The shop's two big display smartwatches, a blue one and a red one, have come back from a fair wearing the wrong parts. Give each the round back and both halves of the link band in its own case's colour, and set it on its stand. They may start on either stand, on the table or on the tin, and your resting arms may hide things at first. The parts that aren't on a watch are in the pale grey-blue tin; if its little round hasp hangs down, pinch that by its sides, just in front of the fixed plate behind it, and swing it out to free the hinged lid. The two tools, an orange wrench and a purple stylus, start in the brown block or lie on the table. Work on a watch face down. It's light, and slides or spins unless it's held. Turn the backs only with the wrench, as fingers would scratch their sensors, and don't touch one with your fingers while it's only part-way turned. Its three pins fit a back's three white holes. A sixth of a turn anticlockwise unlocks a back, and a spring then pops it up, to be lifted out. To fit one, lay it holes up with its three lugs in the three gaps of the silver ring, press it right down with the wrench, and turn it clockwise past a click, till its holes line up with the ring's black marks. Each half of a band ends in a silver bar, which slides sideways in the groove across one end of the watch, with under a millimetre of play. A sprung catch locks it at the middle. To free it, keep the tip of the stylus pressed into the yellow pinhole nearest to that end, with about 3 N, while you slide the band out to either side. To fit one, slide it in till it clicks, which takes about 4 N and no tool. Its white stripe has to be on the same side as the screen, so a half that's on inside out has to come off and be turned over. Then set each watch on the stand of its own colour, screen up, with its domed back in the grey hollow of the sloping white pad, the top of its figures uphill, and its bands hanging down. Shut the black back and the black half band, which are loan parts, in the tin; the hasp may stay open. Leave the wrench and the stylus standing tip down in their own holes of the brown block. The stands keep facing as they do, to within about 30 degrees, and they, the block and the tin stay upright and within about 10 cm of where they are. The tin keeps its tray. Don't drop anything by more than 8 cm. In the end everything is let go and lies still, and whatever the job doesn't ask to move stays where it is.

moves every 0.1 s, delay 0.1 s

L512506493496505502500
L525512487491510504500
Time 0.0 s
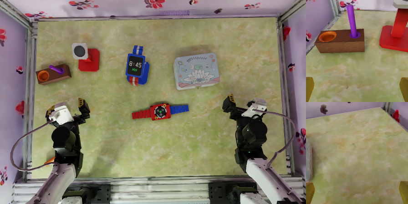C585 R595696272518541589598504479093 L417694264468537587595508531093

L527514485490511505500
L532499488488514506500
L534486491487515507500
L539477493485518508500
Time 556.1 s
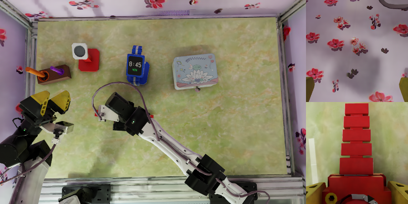C585 R465707251451587503507501600066 L436640267563483576508598515092

R497501502
R498502502
R497501503
R497500503
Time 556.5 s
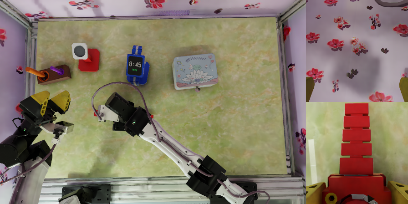C585 R465706251451587503507500600066 L436640267563483576508598515092

R498501502
R499502501
R499502500
hold
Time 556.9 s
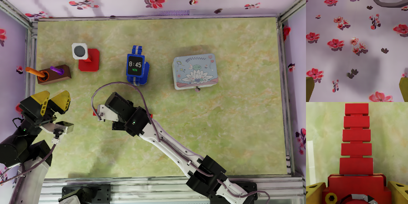C585 R464706252450586504507499600066 L436640267563483576508598515092

hold
R506489499494505504490
R511476498489510508490
R519466495485513511490
R522454497483516515490
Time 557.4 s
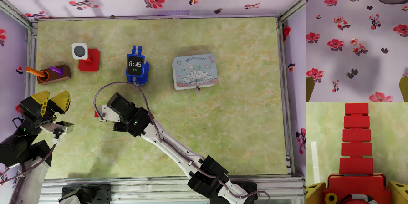C585 R466706250449586501510505599066 L436640267563483576508598515092

R522450498483517517490
R519452496482517518490
R518457494481516518490
R518461492480515517490
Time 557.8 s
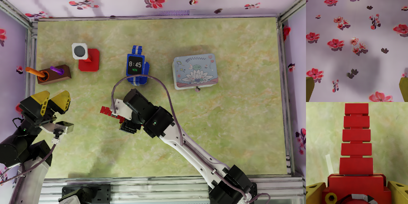C585 R476693249438579499525521595066 L436640267563483576508598515092

R518462492480515517490
R518460494480515518490
R519458494480515518490
R519457494480515518490
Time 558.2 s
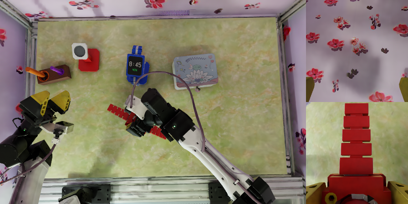C585 R484684247428569496535541584066 L436640267563483576508598515092

R519456494480515518490
R519457493480514518490
R519458494480514518490
R519459494480514518490
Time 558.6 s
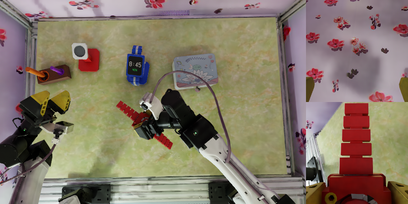C585 R492673246419558499541559569066 L436640267563483576508598515092

R516464495482512517490 L514500493500504500500
R513467496484510515490 L528500486500508500500
R511470497486509514490 L540500479500512500500
R507477498489506511490 L537500479500511500500
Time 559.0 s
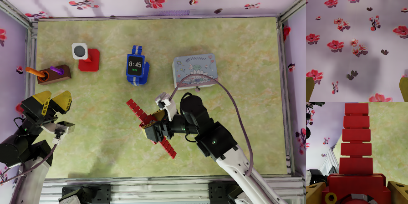C585 R498664244412547503541574553066 L438640266565483574509598515092

R510477498488507511490 L538500476500512500500
R512475498488507512490 L540501474500513500500
R514474497487508512490 L543502471499515500500
R515471497488508513490 L546501469500516500500
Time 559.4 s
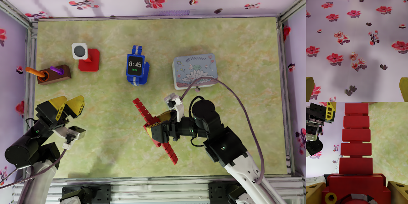C585 R503659243409540506539582541066 L449641262572483567510598514092

R515469497488509513490 L545500468500517501500
R514471498488508513490 L545501468500517501500
R515472499487509513490 L545502468500517501500
R515472499486509513490 L545504467499517501500
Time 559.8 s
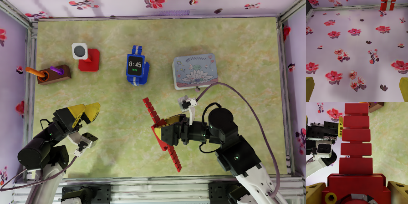C585 R508651242406532512534590528066 L462640256581482556512598513092

R515475498487508512490 L543505469499516501500
R515473498487508512490 L542505469499516501500
R516473499487509512490 L542505469499516501500
R516475499487509512490 L541506470498515501500
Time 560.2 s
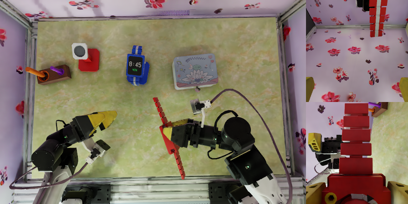C585 R513645241405525518527595514066 L476640250589482543514598512092

R509483499491506509490 L540506470498514501500
R502491500494502506490 L540505471498514501500
R498497501496500504490 L538504473499513500500
R498499502498500503490 L536502475499512500500
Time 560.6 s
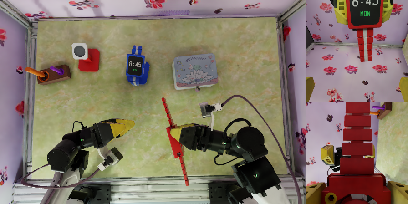C585 R517640240404520522521598504066 L490641242595483527515599508092

R498499502 L533502479500510500500
R498497502 L529502483499508500500
R498496502 L525501488500507500500
R498496502 L517499492500504500500
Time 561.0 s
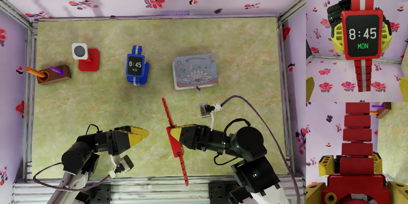C585 R517641240404520522521598503066 L500642235597483516516599505092

R498497502 L515498495
R498499502 L514497496500502500500
R499501502 L514497497
R499502502 L513497498
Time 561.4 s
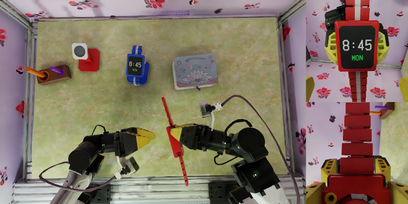C585 R516639240404517522519598504066 L505641234598483513516599505092

R499503502 L512499498
R499504501 L512499497
R499504502 L512498497500502500500
R500503502 L510498498
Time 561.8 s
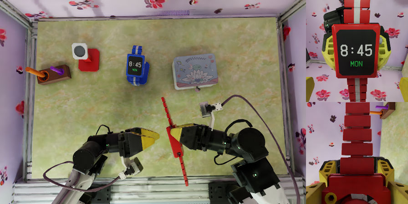C585 R516639240404517522518598504066 L508641234598483513516599504092

R500503501 L507498498
L504499498
L503499497
L503499497
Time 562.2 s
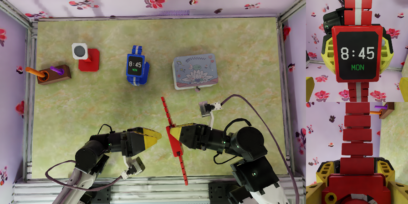C585 R516640240404517522519598503066 L509641234598483512516599504092

L503499497
L503499497
L502499498
L501499499
hold
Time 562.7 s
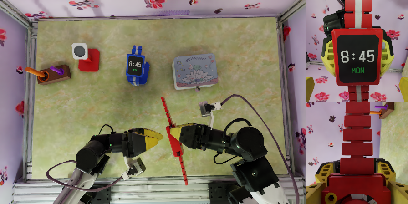C585 R516640240404517522519598503066 L510641234598483511516599504092

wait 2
L505498499
L510497499501502499500
L513497500501503498500
L514498502500503498500
L512497501501502497500
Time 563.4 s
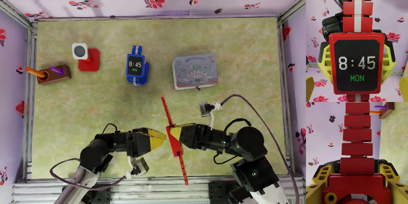C585 R516640240404517522519598503066 L514641234598484509516599503092

L510492499503502496500
L506491499503501496500
L505491499503501496500
L505491499503501496500
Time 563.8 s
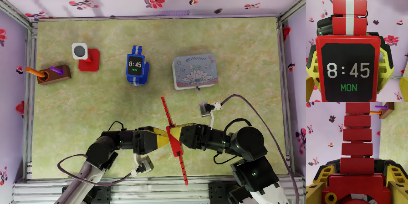C585 R516640240404517522519598503066 L517642234598483506516599502092

L504491498502501497500
L505491498502502497500
L505491499502502497500
L504492499502501497500
